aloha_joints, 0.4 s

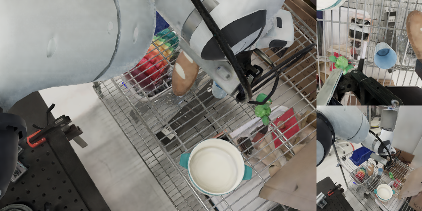R joints -2 46 5 -86 -6 131 -4, 714 32 120, -1 0 -100, -17 99 0, 82. Camera 399 -193 825, 19 31 -93, 85 -53 0
[-0.033, 0.802, 0.095, -1.497, -0.098, 2.279, -0.073, 0.93]

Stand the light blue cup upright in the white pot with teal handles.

[-0.023, 0.914, 0.088, -1.428, -0.112, 2.322, -0.062, 0.88]
